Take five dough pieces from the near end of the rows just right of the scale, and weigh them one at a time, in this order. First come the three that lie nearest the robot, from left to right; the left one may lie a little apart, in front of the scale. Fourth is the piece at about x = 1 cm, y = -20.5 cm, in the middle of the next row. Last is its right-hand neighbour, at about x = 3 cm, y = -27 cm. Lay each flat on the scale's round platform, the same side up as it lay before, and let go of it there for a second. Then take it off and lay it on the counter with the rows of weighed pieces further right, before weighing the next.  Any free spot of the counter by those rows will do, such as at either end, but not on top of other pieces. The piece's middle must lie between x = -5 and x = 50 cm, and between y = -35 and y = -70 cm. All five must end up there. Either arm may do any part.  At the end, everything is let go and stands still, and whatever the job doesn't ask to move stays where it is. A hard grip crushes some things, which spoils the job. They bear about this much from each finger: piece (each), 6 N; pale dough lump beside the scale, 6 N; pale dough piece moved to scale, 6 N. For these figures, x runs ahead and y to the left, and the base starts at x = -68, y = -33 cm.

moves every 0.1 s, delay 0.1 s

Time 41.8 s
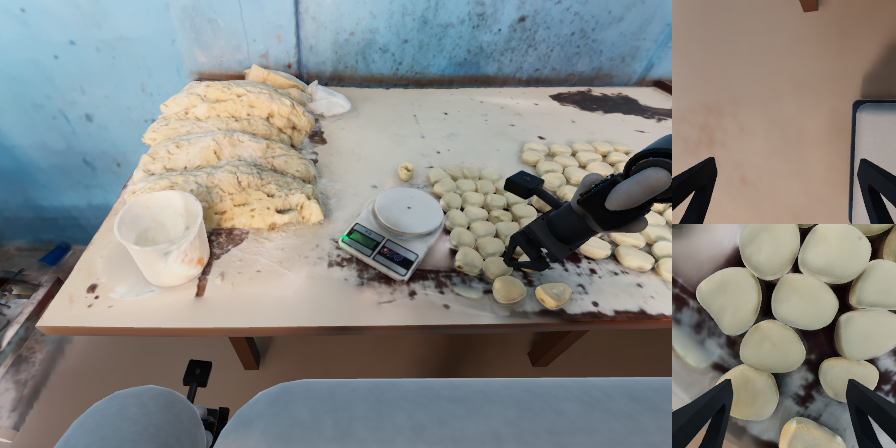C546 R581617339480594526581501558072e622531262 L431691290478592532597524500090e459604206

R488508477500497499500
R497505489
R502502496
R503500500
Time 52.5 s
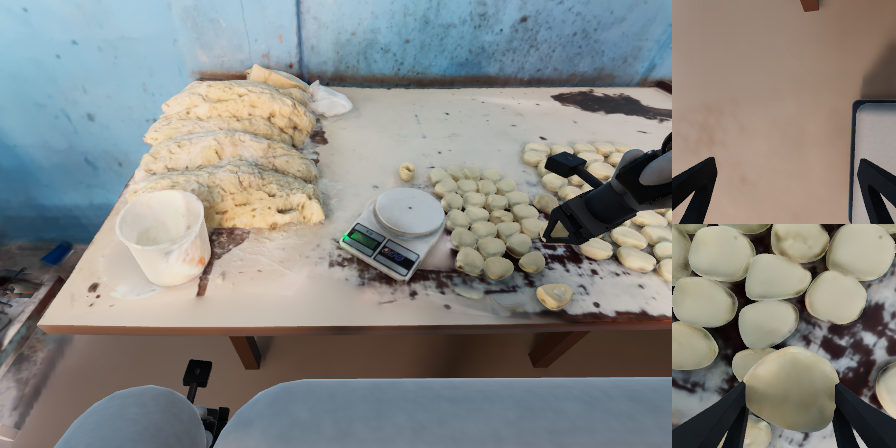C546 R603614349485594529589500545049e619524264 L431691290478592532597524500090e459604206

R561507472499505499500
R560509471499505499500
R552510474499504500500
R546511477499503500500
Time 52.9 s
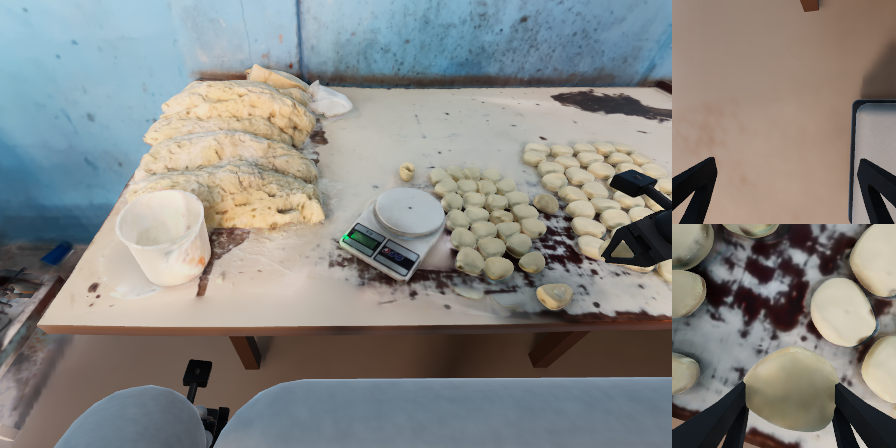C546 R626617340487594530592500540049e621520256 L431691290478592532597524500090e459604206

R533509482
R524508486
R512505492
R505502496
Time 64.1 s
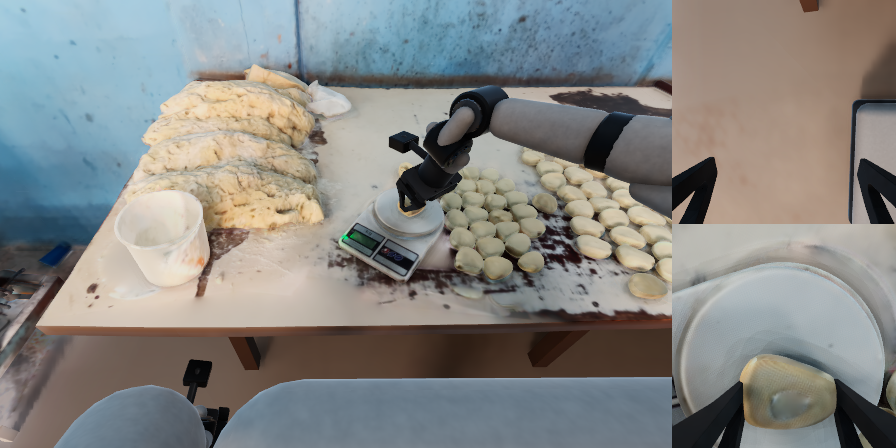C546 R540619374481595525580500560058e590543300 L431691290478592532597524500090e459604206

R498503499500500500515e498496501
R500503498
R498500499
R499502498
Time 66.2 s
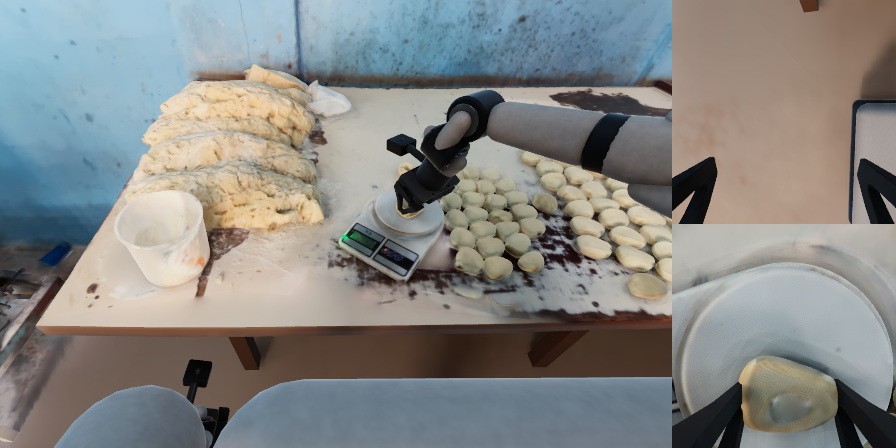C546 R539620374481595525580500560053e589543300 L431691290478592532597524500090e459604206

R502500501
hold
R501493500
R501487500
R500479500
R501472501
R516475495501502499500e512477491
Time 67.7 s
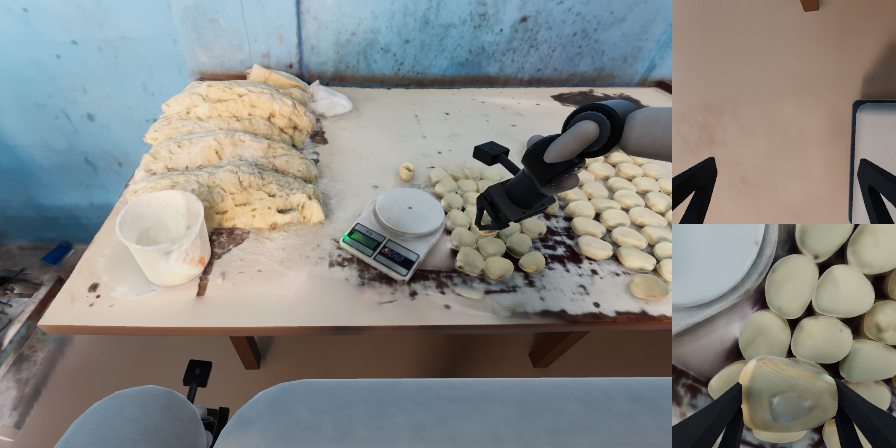C546 R576615354487595528590500543053e611526278 L431691290478592532597524500090e459604206

R560500472502511501500
R561503468501510500500
R562508464499510499500
R555508469500509500500
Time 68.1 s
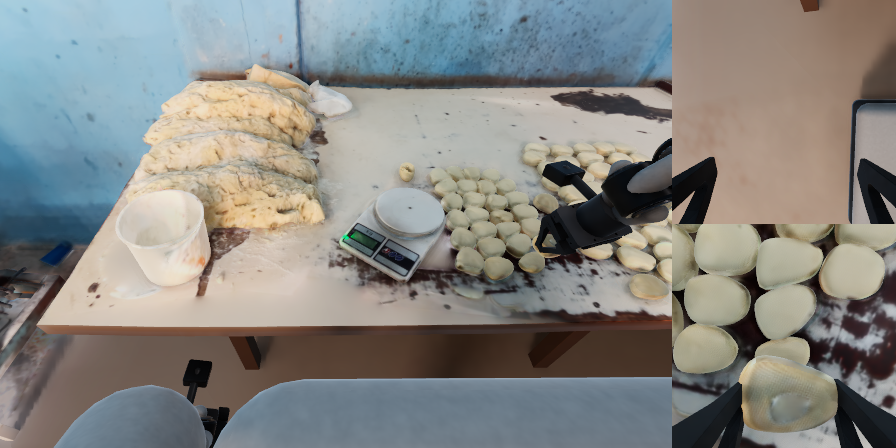C546 R600616343490594531596500529053e617520264 L431691290478592532597524500090e459604206

R548510472500507500500
R537511478499504500500
R528509483499503500500
R513505492
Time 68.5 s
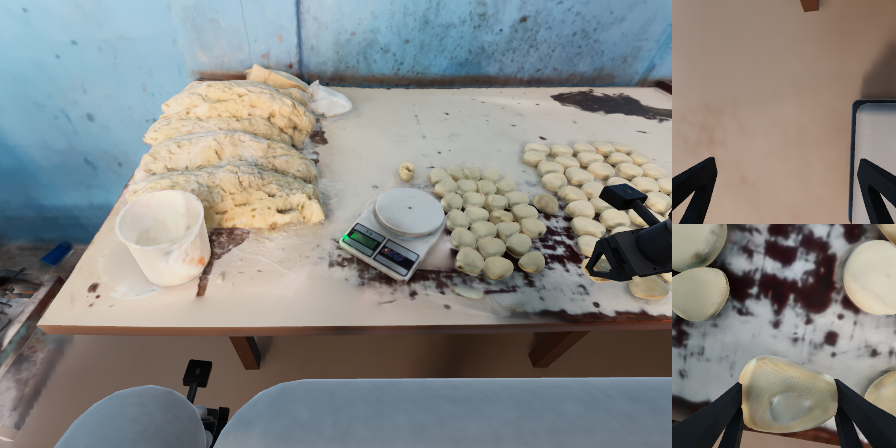C546 R617619334493595532598500521053e618517256 L431691290478592532597524500090e459604206

R504503495
hold
hold
hold
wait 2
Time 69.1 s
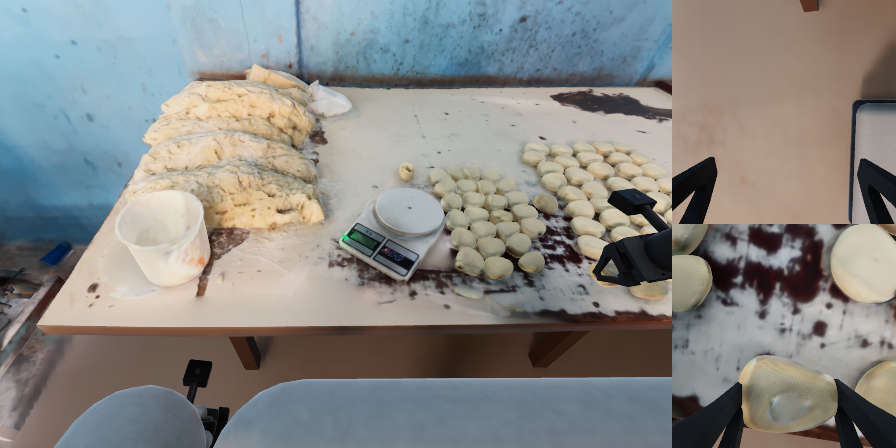C546 R619620333493595532598501521053e619517255 L431691290478592532597524500090e459604206

hold
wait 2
R501504499
R503510498
R503514498
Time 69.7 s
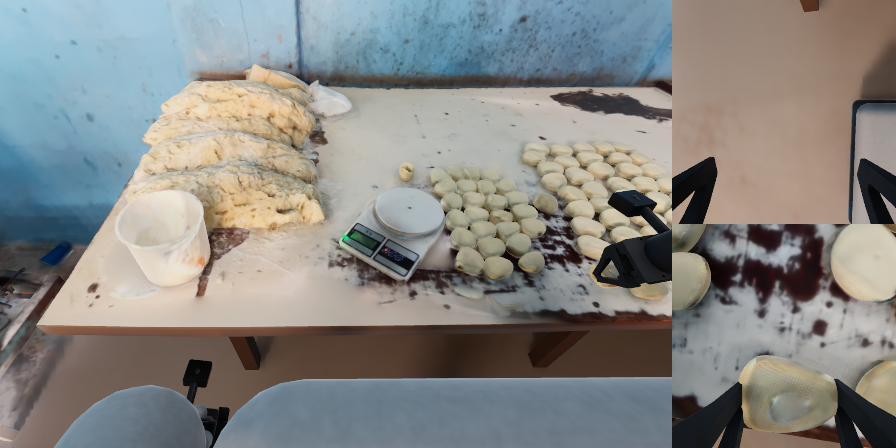C546 R619621333493594532598501521053e619517255 L431691290478592532597524500090e459604206

R501516499
R497514501
R497513502
R499509501
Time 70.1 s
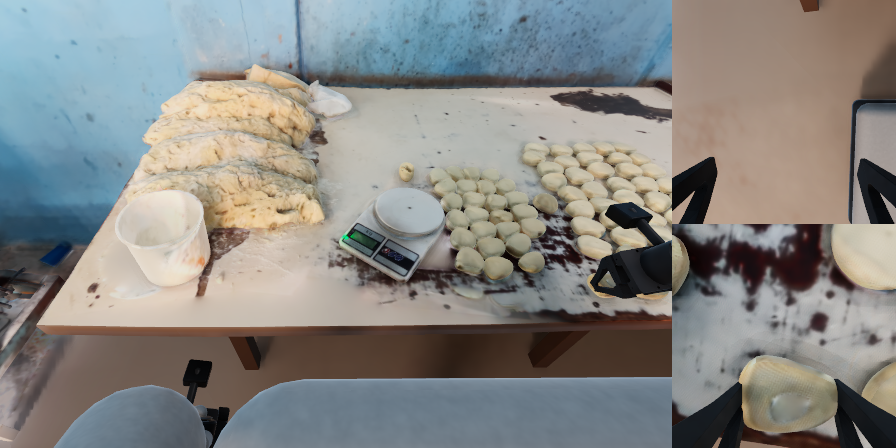C546 R621627332492595532598501520053e619520257 L431691290478592532597524500090e459604206

R499506501
R499503502
R499502502
R500500502
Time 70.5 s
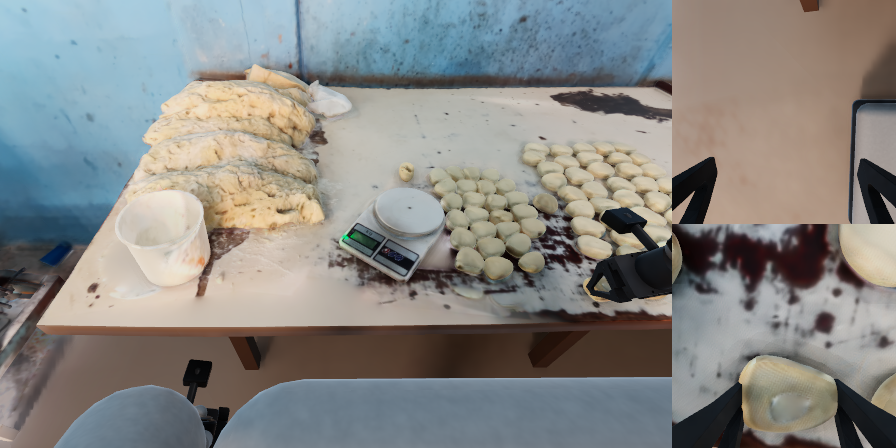C546 R621629332492595531598502520053e619521258 L431691290478592532597524500090e459604206

R500499502
R499499502
R499499502
R500499502
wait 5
R500500500500500500515
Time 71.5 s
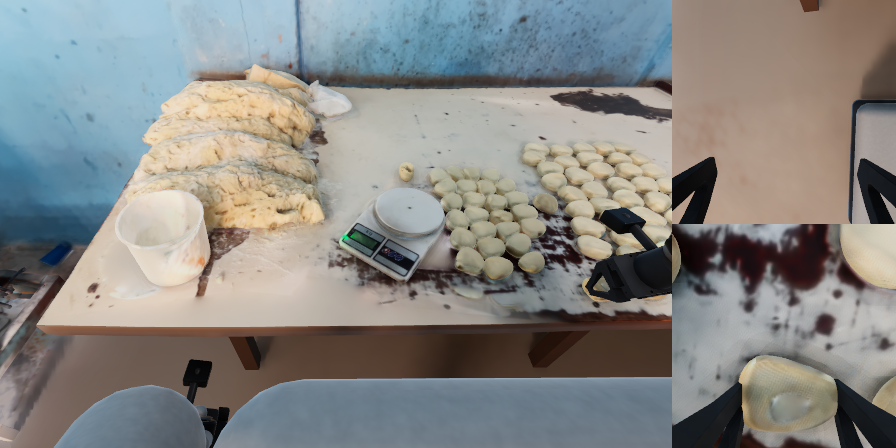C546 R620629332492595531598501520053e619522258 L431691290478592532597524500090e459604206

R500500500500500500515
R500499500500500500509
hold
hold
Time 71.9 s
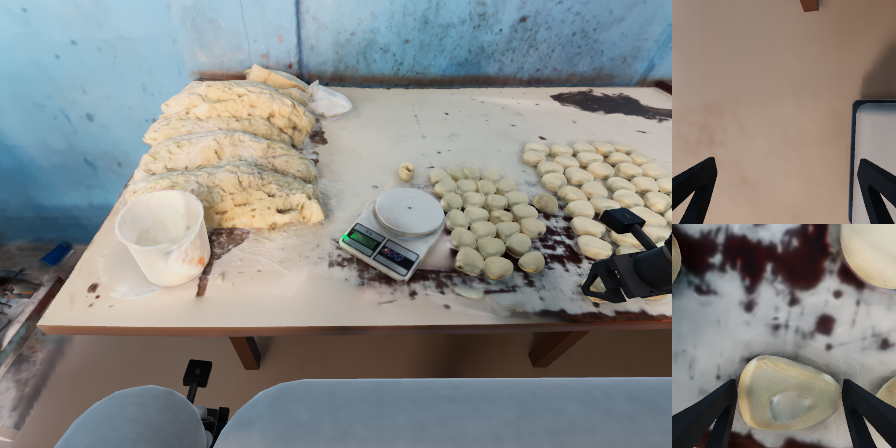C546 R620629332492595531598501520066e619521258 L431691290478592532597524500090e459604206

hold
R500494500
R500488500
R500479500
R500472501
R491471502501497500500
R480474504500493500500
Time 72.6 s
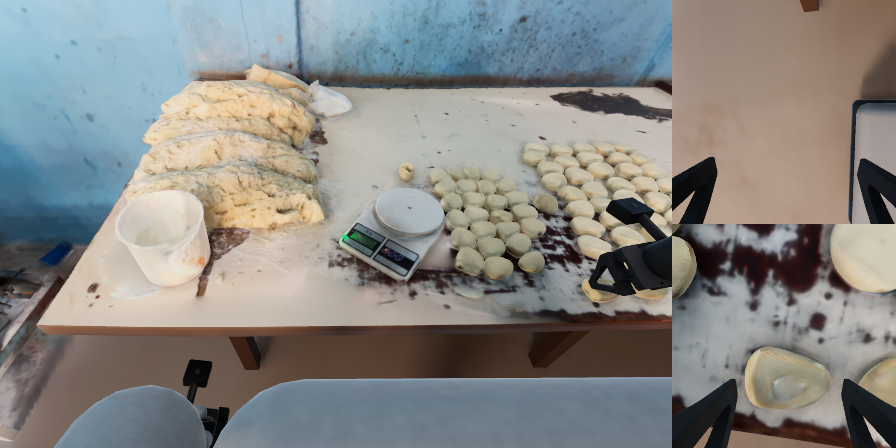C546 R620623332494595531598500521066e619518256 L431691290478592532597524500090e459604206

R458486511500486501500
R445498514500481501500
R433505516500478502500
R433506516499477502500
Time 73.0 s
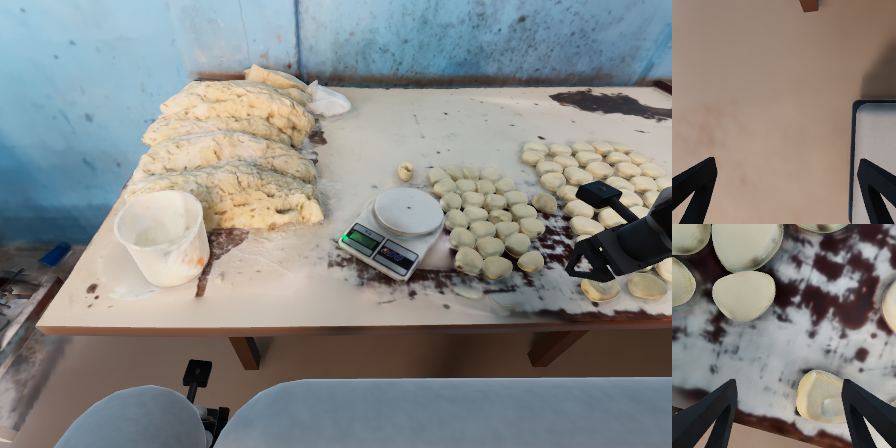C546 R605618336488595530592499539066e618517257 L431691290478592532597524500090e459604206

R442506514499481501500
R447505512500485501500
R459503508500490501500
R470502506499493500500
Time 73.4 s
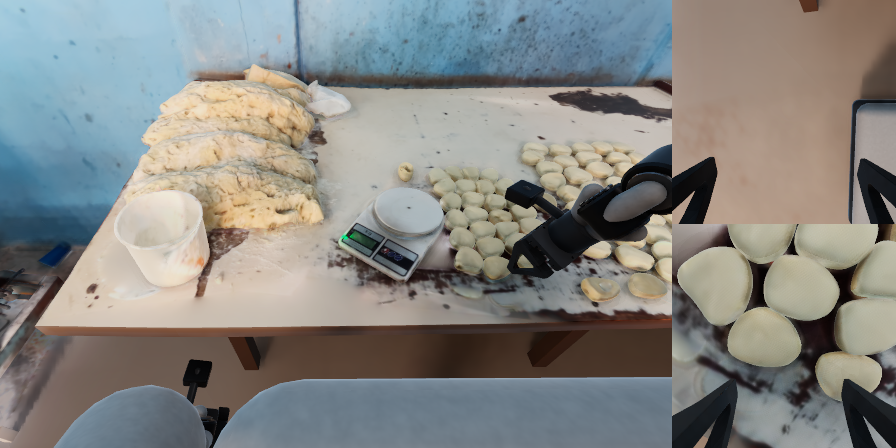C546 R583621340480595525580501560066e616522266 L431691290478592532597524500090e459604206

R485501503499497500500
R493499503
R499498501
R501498501
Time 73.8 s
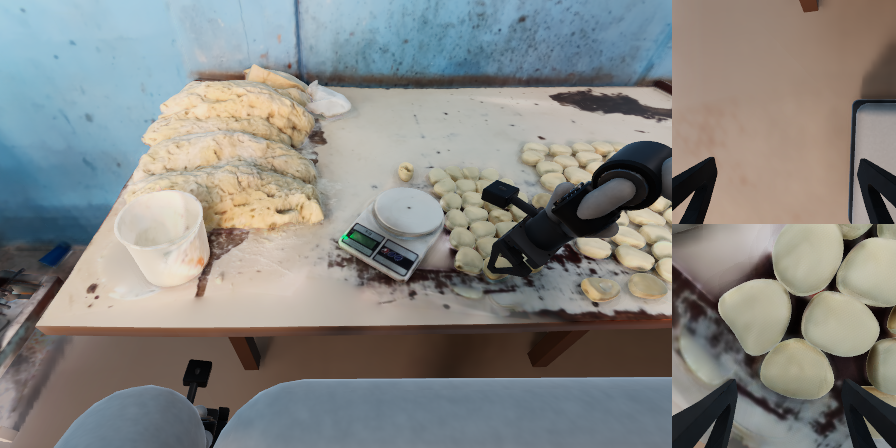C546 R576622341479595523577501564066e615523270 L431691290478592532597524500090e459604206

R501498501
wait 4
R501504501
R502509502
R503514502
R499516501
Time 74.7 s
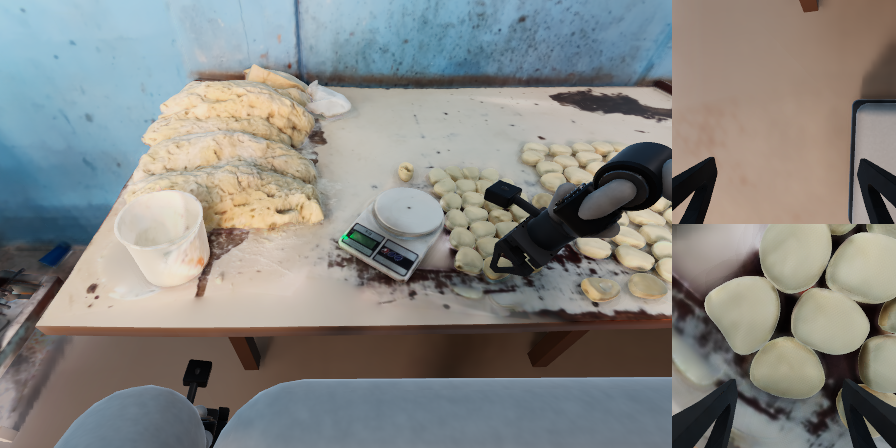C546 R578623342480595524577501563066e615524270 L431691290478592532597524500090e459604206

R497515501
R498513501
R500510501
R500508501
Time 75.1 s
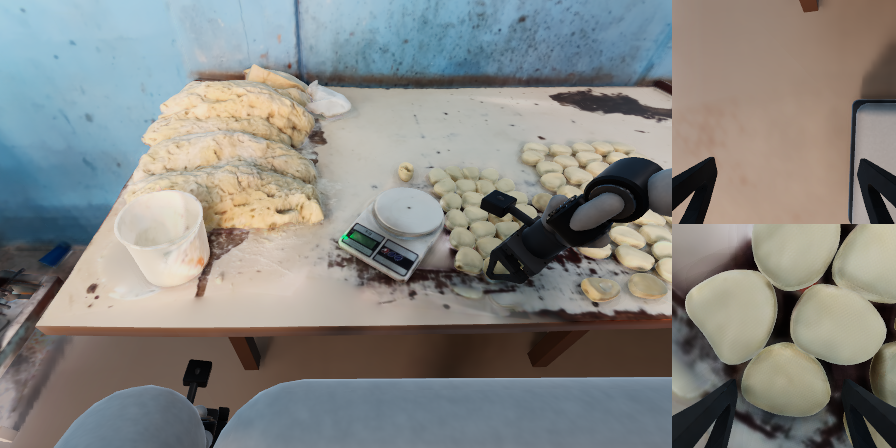C546 R578628342479595523577501564066e614527272 L431691290478592532597524500090e459604206

R499504501501499500489
R498502501501499500489
R498501500500500500493
hold
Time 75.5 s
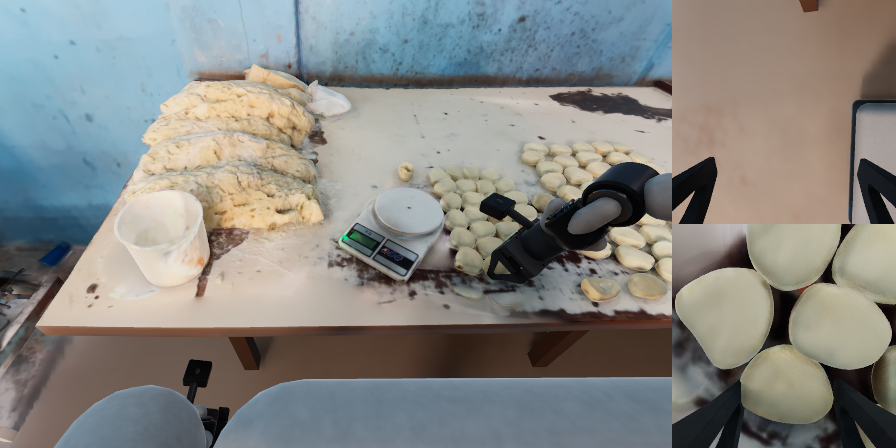C546 R578630342479595524577501564055e614528273 L431691290478592532597524500090e459604206

hold
hold
R499500500500500500493
R500500500500500500493
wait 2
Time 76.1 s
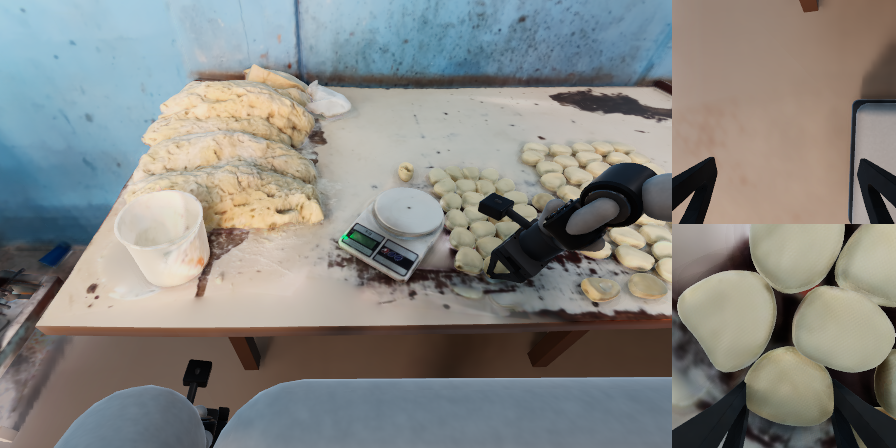C546 R578630342479595524577501564049e614528273 L431691290478592532597524500090e459604206

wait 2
R501494499
R500488499
R500479500
R500471501
R498465503
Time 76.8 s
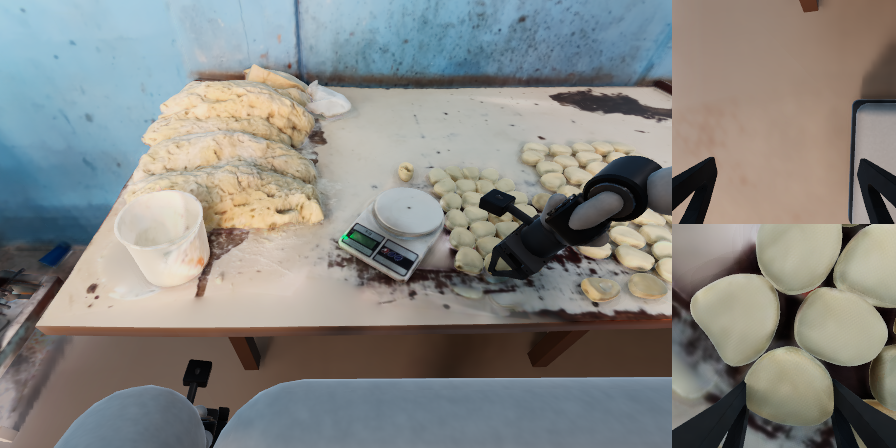C546 R578626342480595524577500564049e614526272 L431691290478592532597524500090e459604206

R494461505
R476471521
R463484533501501501500
R450497539
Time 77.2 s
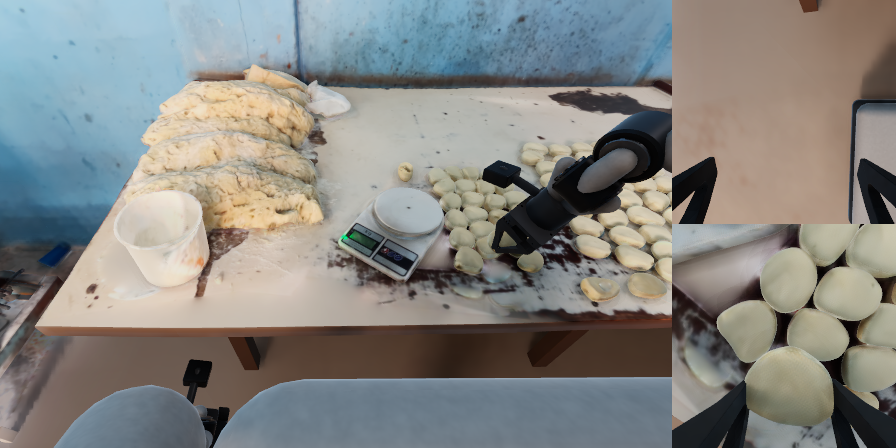C546 R574614348481595525578499562049e612522273 L431691290478592532597524500090e459604206

R447504535499500501500
R450505535
R450504535500501501500
R454502532
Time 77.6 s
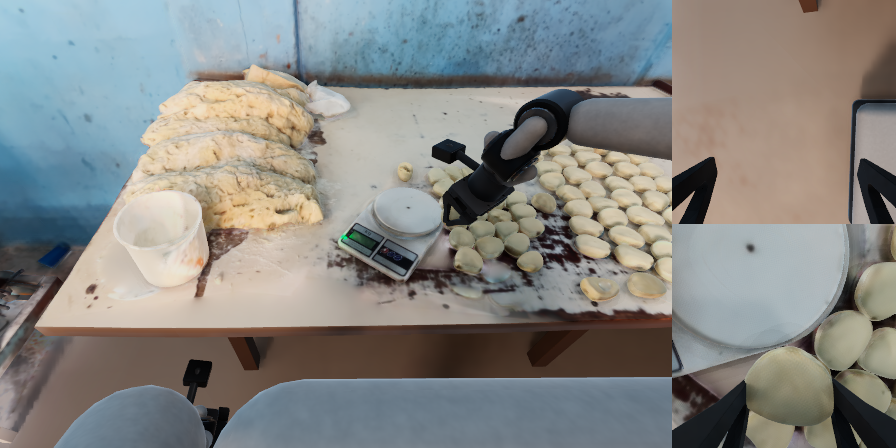C546 R556615363482595526579499561049e602530289 L431691290478592532597524500090e459604206

R459503526
R469502520
R476500515
R487499507
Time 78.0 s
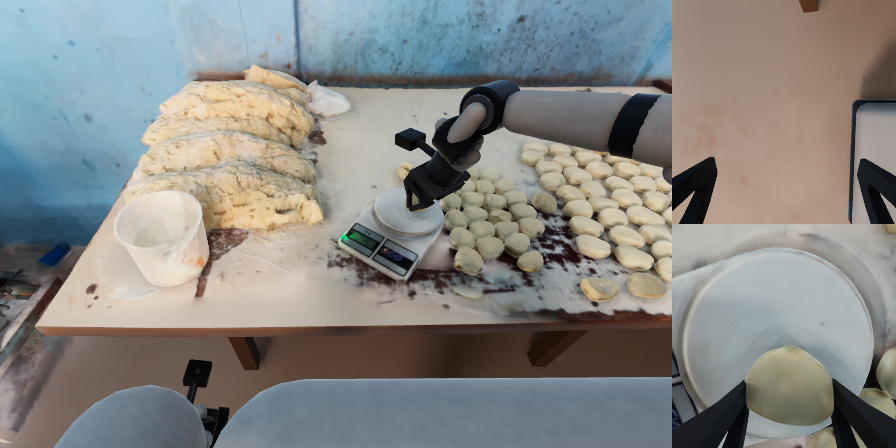C546 R542616373481595525580500560049e591536299 L431691290478592532597524500090e459604206

R494499502e494495503
Re497494501
R500498500
R496496500
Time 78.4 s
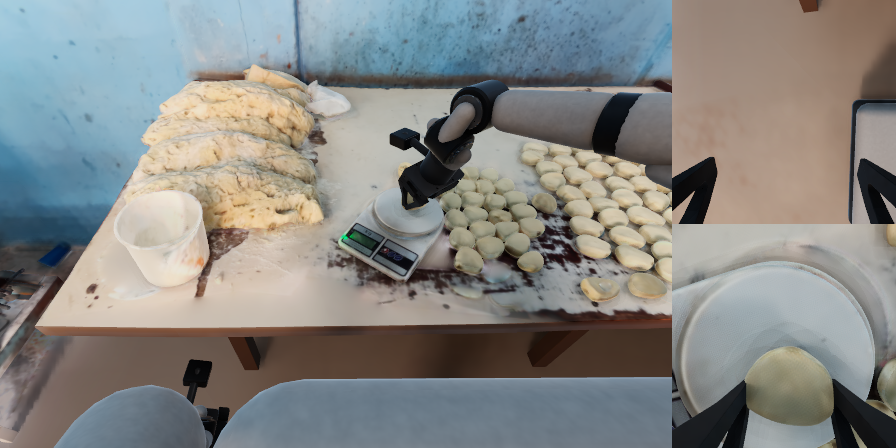C546 R541617374482595526580499560049e588536300 L431691290478592532597524500090e459604206

R497497500
R498498500
R499498501
hold
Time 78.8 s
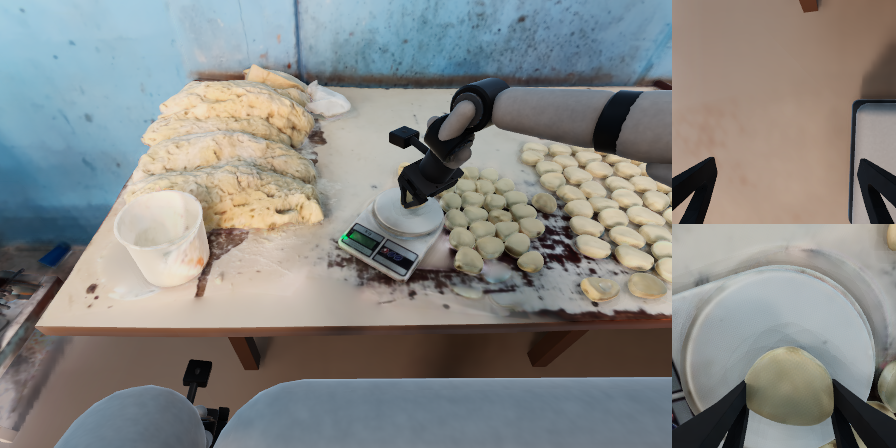C546 R540616375481595526580499560049e588536300 L431691290478592532597524500090e459604206

hold
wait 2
R500504499
R500507500
R500509499
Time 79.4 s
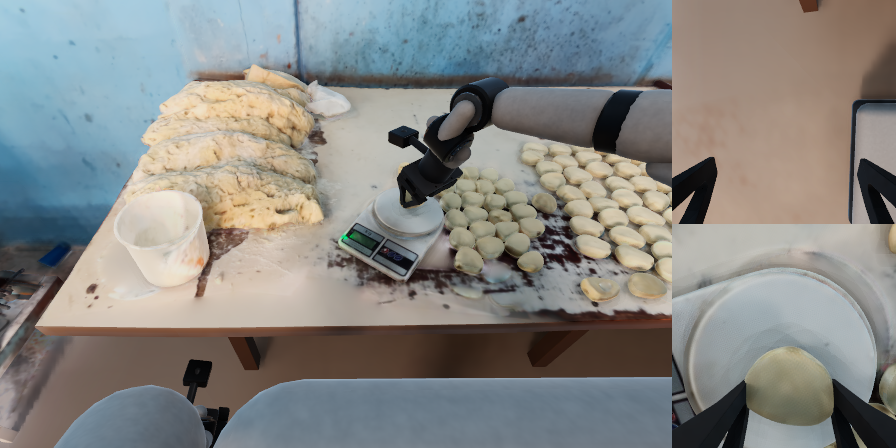C546 R540616375481595526580500560049e588536300 L431691290478592532597524500090e459604206

R501509499
R502510499
R502508499499501500500
R501505499499501500525
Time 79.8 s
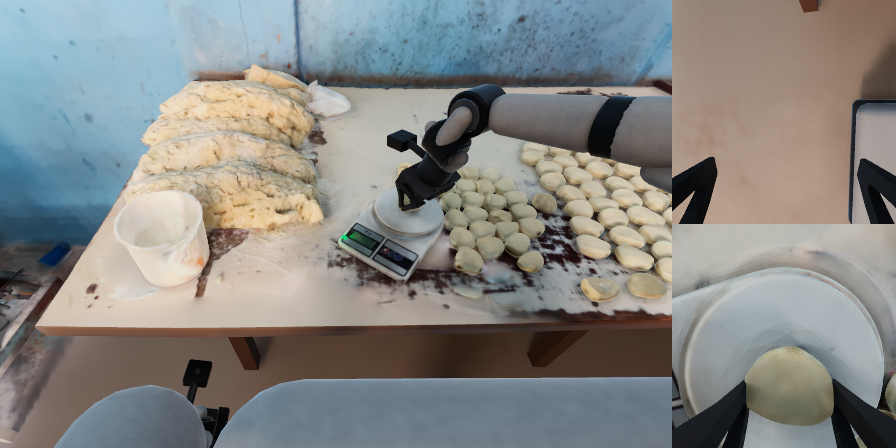C546 R539619375480595526580500560049e587537301 L431691290478592532597524500090e459604206

R501503500499501500525e497497501
R501502500500501500515e498496501
R501501499
R501497502
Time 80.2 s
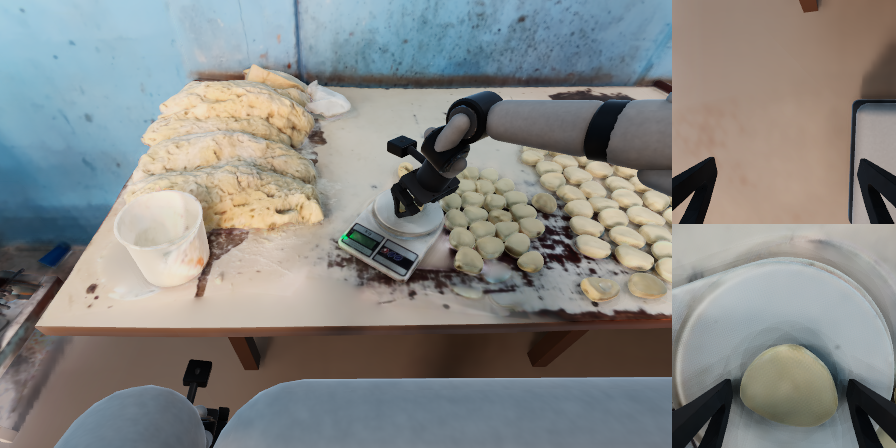C546 R540621374481595525580501560073e587537301 L431691290478592532597524500090e459604206

R502499501
R503500500
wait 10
R499499500500499500482
R500500500500499500482
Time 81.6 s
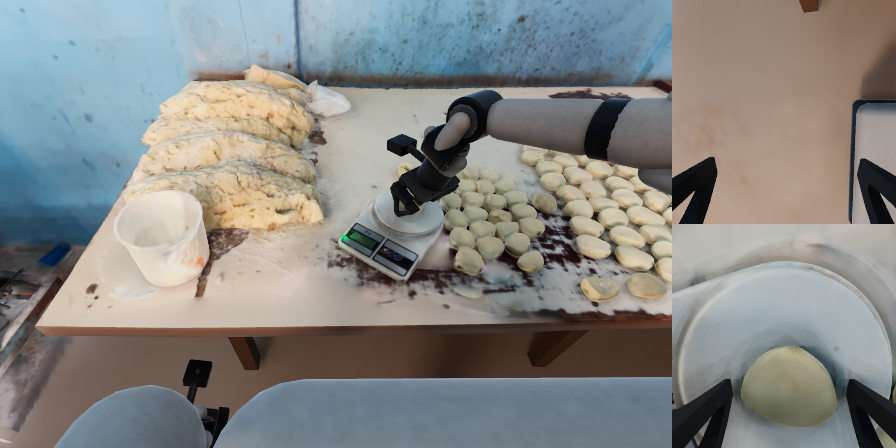C546 R539621374481595525580501560069e587537301 L431691290478592532597524500090e459604206

R500499500500500500484
R499499500500500500494
R500499500
hold
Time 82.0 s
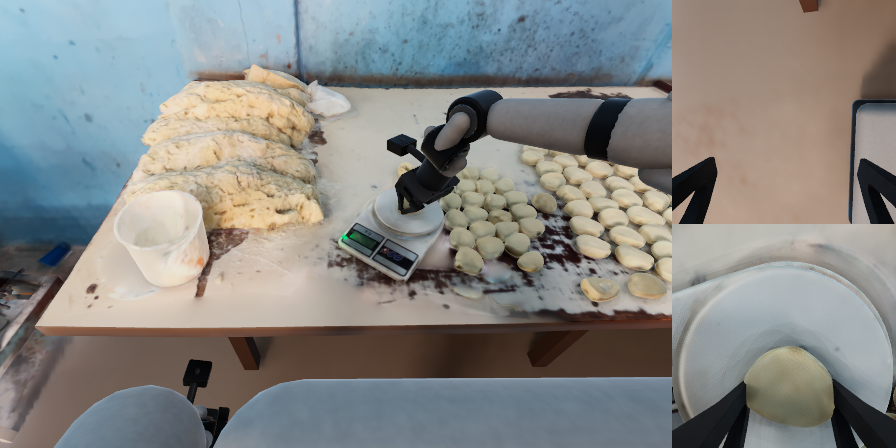C546 R539621374480595525580501560048e587537301 L431691290478592532597524500090e459604206

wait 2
R499494500
R500488500
R500479500
R502474500
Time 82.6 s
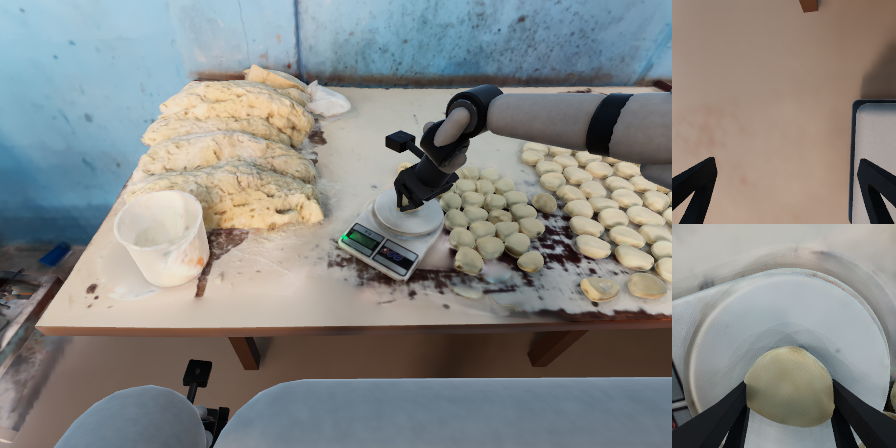C546 R538618374480595525580501561048e587535300 L431691290478592532597524500090e459604206

R517478496500503499500
R531484491500505499500e517479485
R551495484500509499500e527480477
R561502480501512499500
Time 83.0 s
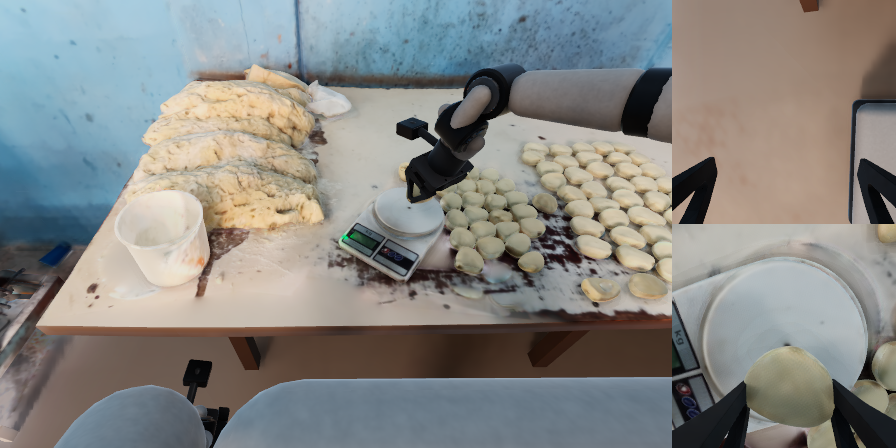C546 R545610371481595525581501558048e592529297 L431691290477592532597524500090e459604206

R567505477500515499500
R567508476500516499500
R566508476500516500500
R565509474499516500500
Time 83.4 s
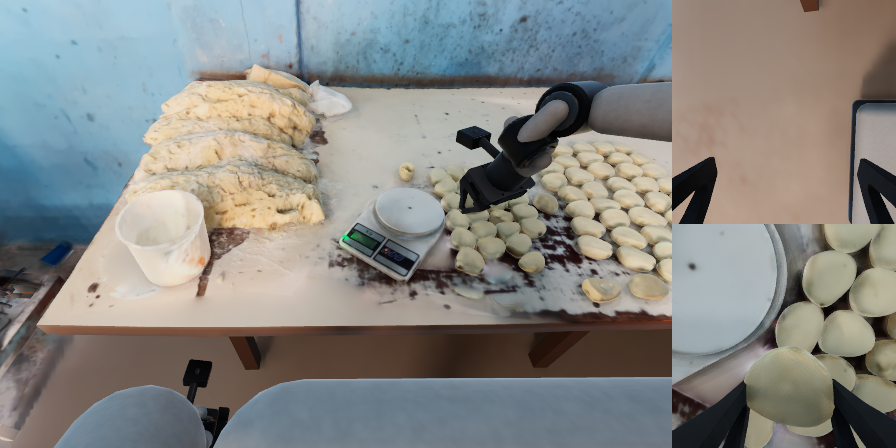C546 R569611364486594530591500542048e604524285 L431691290478592532597524500090e459604206

R565509473499517500500e516487471
R564508474500517499500e512487473
R563507475500515499500
R564502480502515500500
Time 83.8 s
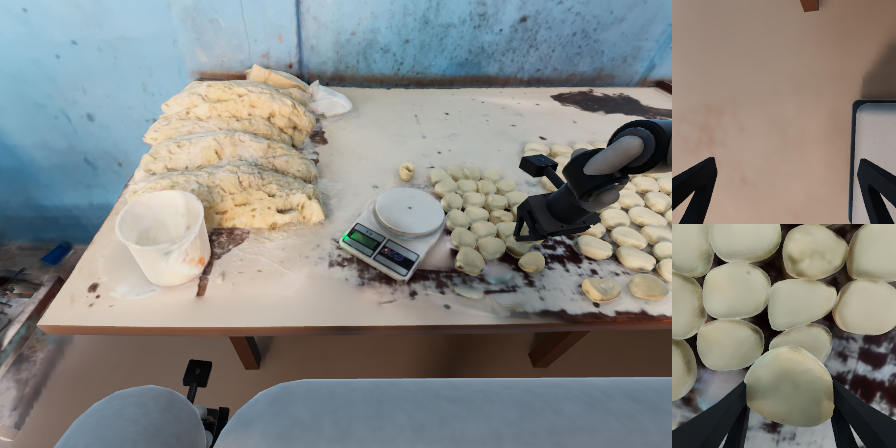C546 R594617352493595529598500521048e611521274 L431691290478592532597524500090e459604206

R557507479501512500500
R551510479500510500500
R536514481498507501500
R529511486499504500500
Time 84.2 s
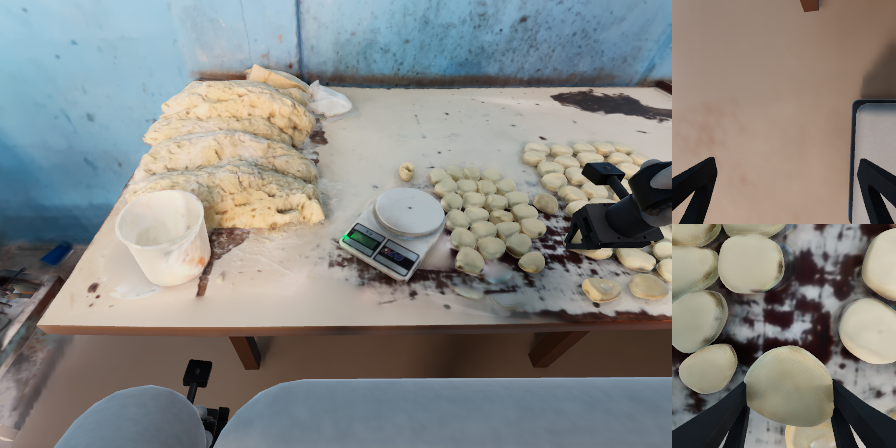C546 R614618347497595533600501506048e614519267 L431691290478592532597524500090e459604206

R515505494
R506503496
R502502498
R501502498
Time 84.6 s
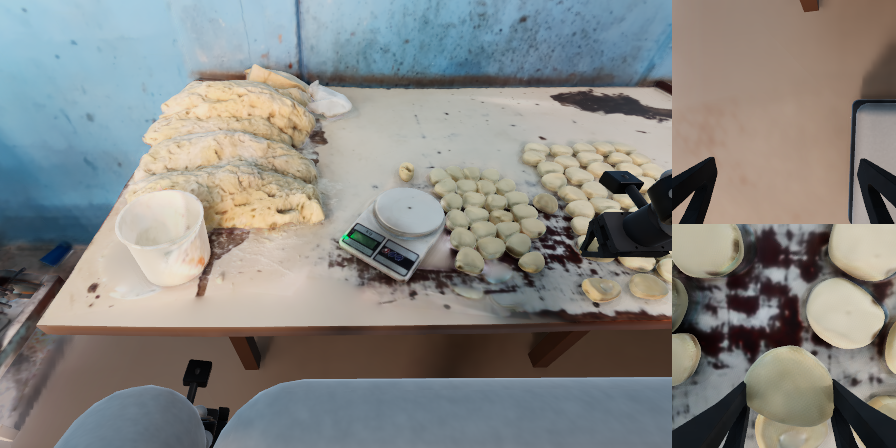C546 R620620345498595532600501504048e615519266 L431691290478592532597524500090e459604206

R501502498
R501502498
R501501498
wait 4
R504504499
R507509498
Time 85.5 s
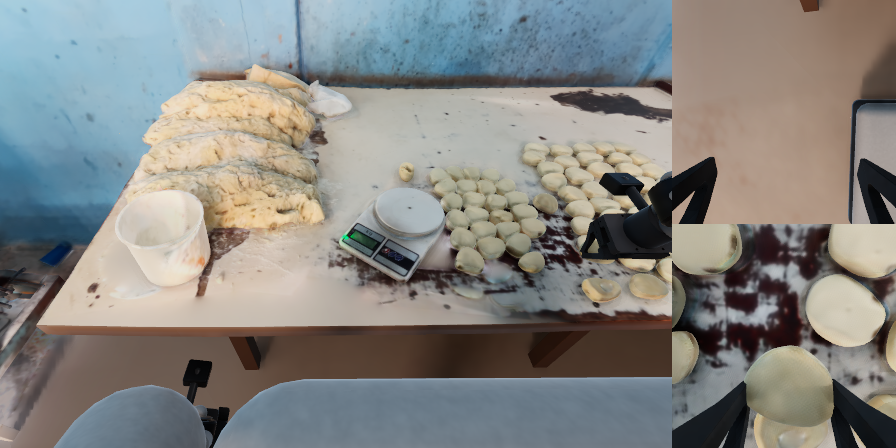C546 R620621344498595532600501504048e615520266 L431691290478592532597524500090e459604206

R506514498
R501515499
R499514500
R496513501
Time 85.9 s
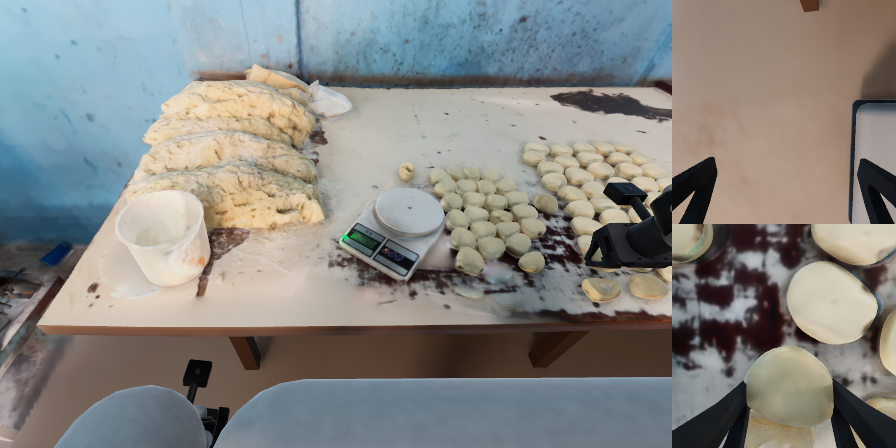C546 R623625343499595532600500502048e615522266 L431691290478592532597524500090e459604206

R496509502
R497507502
R498503502
R498501502
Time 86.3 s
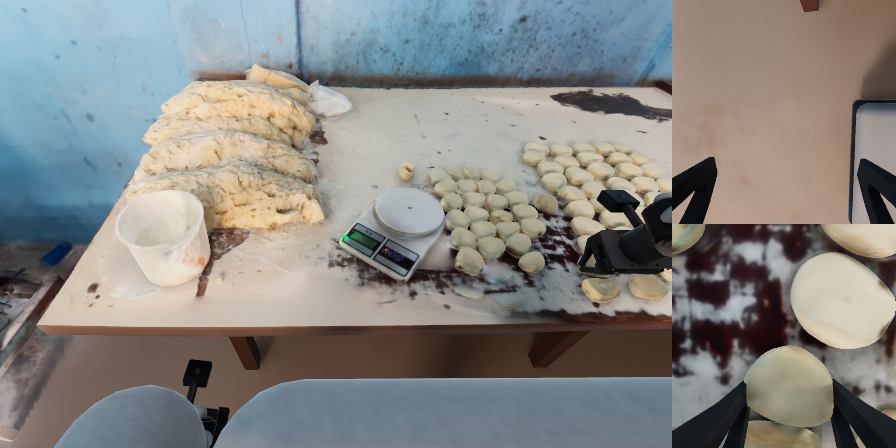C546 R623629343498595532600501503048e615524268 L431691290478592532597524500090e459604206

R498499502
R498499502
R498499502
R498499502
R498499502
R499499502
hold
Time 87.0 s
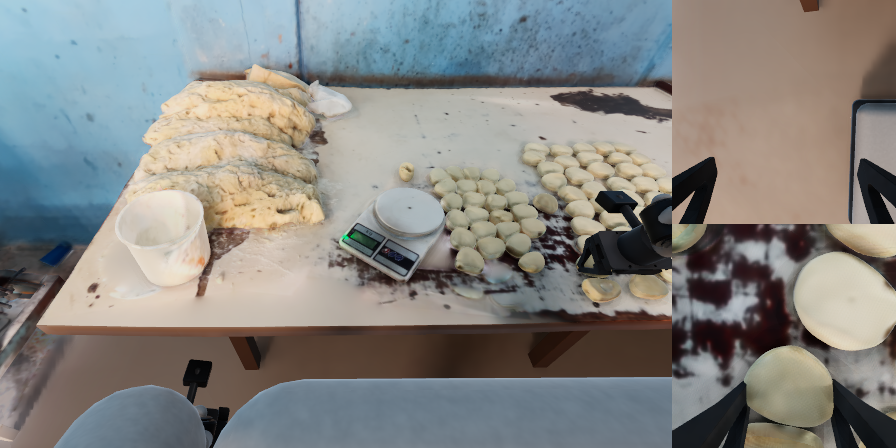C546 R622629343498595532600501503048e615524268 L431691290478592532597524500090e459604206

hold
hold
R500500500500501500515
R500499500500501500515
R500499500500500500509
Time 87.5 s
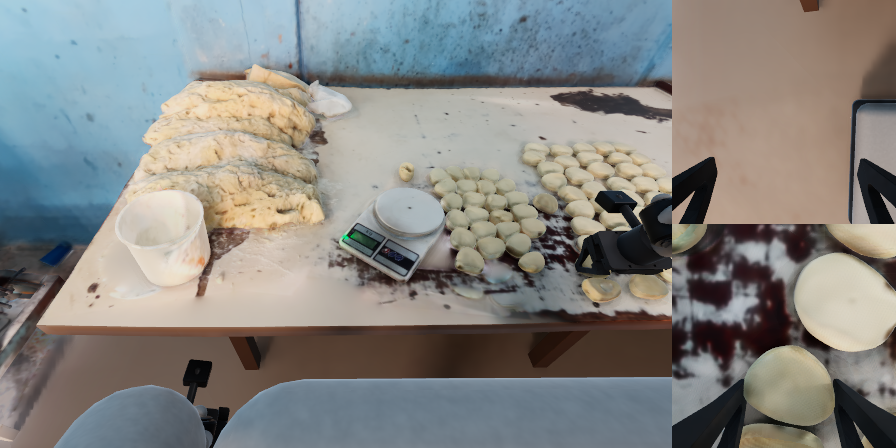C546 R622629343498595532600501503057e615524268 L431691290478592532597524500090e459604206

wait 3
R500494500
R500488500
R500479500
R501471501
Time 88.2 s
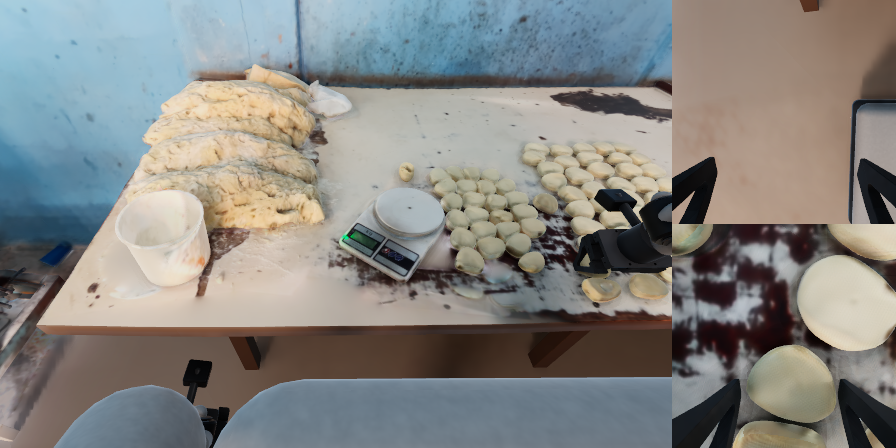C546 R622628343498595532600501504062e615523268 L431691290478592532597524500090e459604206

R492472502501492500505
R480475502500483500505
R466489503500474500500
R461500504500471500500
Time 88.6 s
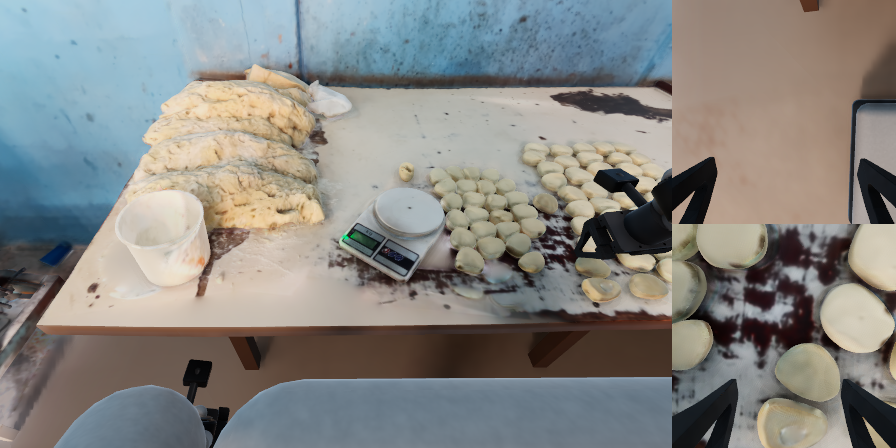C546 R616618344493595531598500520066e615518265 L431691290478592532597524500090e459604206

R458506504500471500500
R453507506499471501500
R460505506500478501500
R468503506501485501500
